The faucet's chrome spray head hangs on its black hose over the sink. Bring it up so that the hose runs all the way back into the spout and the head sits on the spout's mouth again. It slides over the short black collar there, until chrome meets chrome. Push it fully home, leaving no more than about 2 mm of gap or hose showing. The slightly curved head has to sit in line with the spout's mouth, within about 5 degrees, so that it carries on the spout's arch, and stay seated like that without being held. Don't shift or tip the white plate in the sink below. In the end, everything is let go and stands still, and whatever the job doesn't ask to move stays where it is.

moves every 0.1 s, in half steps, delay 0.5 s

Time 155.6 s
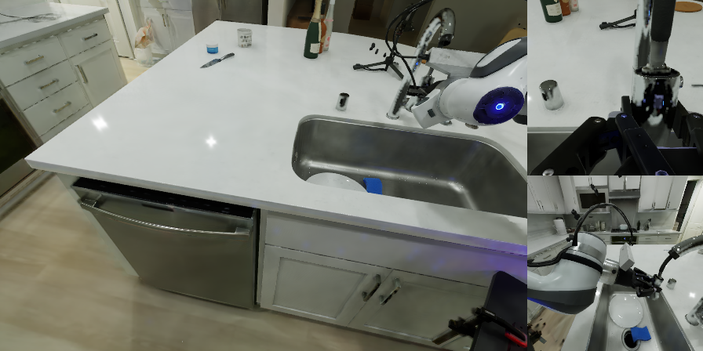C544 R623583435516536592598503481038e643499289

R506428501474502502490
R505444503486500498490
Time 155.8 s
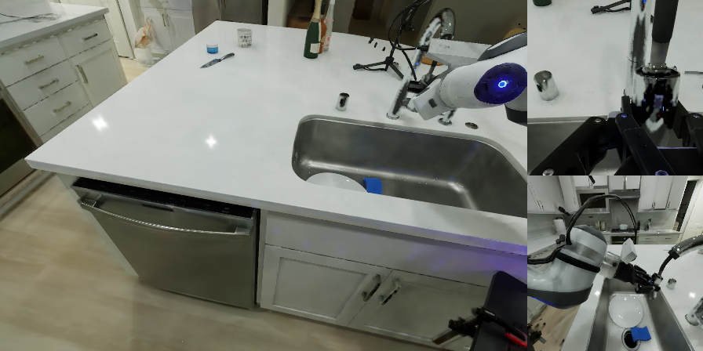C544 R623581434520546587597502477038e644498287

R503466506494496499490
R503478504
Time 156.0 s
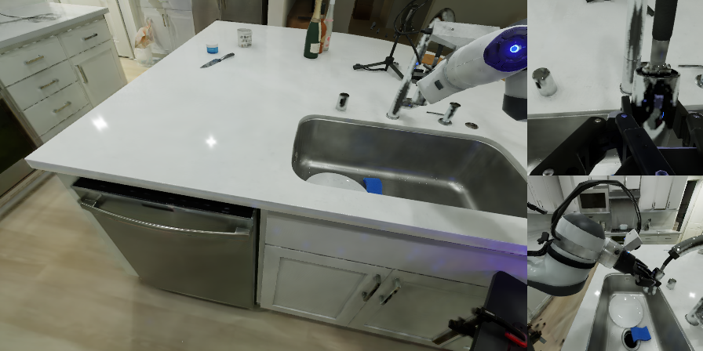C544 R623575433521553582597501475038e646496285

R501482504
R501482504
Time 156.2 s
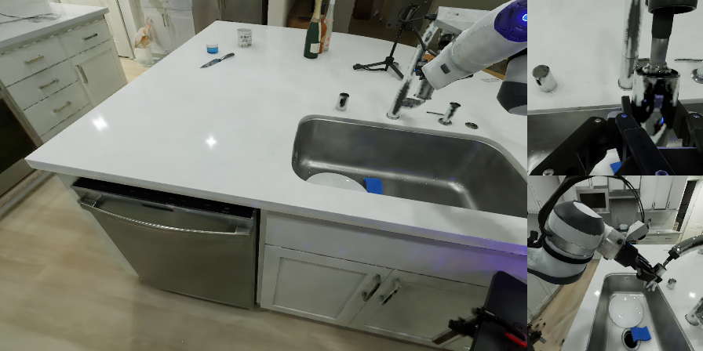C544 R623570433521560577596500473038e647495283

R501484504
R501486504
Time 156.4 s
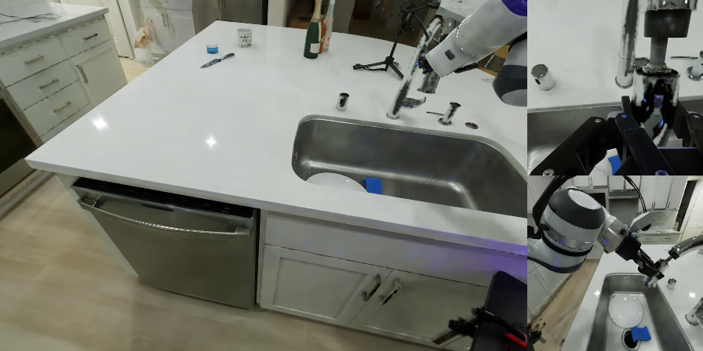C544 R623567433522562575596499472038e647495282

R500490502
R500496500
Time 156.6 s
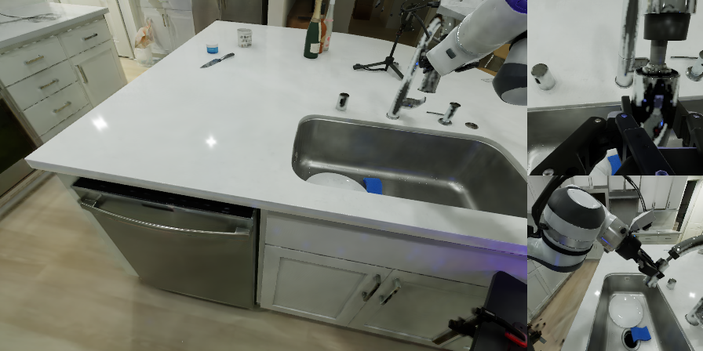C544 R623567433522562575596499473038e647495282

hold
hold
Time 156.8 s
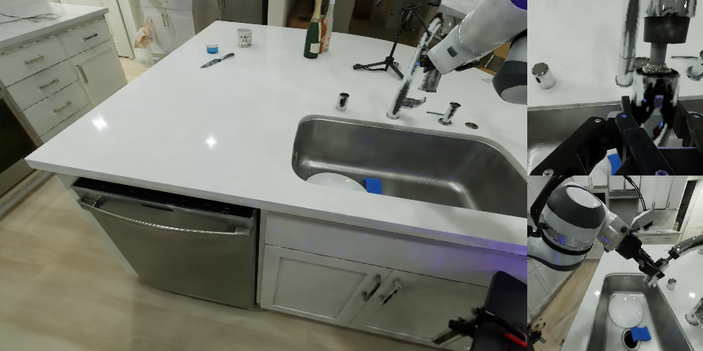C544 R623566433521563575596499473038e647495282

hold
hold
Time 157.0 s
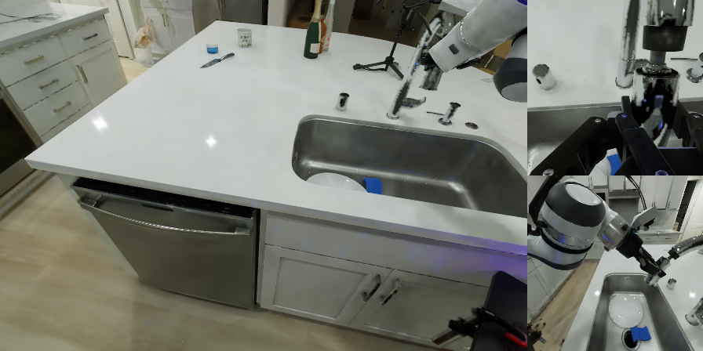C544 R623565433521563575597499474038e647495282

hold
hold
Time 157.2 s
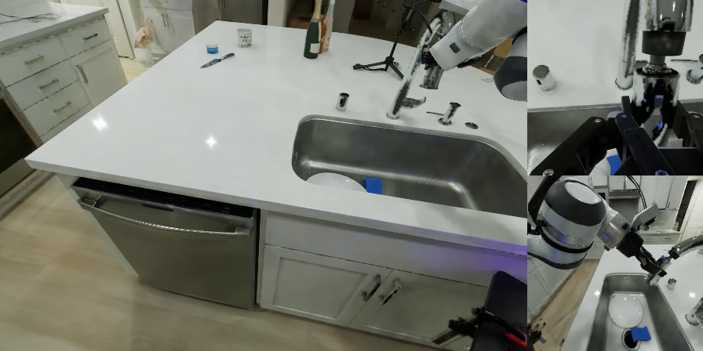C544 R624564433521563575597499474038e647495282

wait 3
R501490504502504500490
R503478510502506498490
R507470517502506498490
R509462523
R510460529
R511460531
R508468527
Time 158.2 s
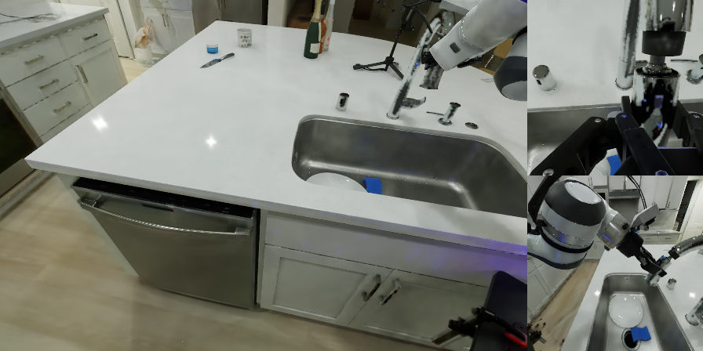C544 R624564433521563575597499474038e647495282

R507476521
R505482518
